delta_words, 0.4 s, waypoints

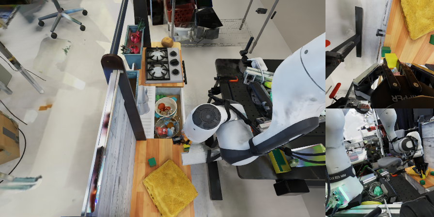R 102 737 299, -3 98 19, -99 0 -16, 30. Camera 815, 0 84 54, 100 0 0

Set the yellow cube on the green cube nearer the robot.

R right 6 down 7 away 4 tipaway 1 cw 5 close 29
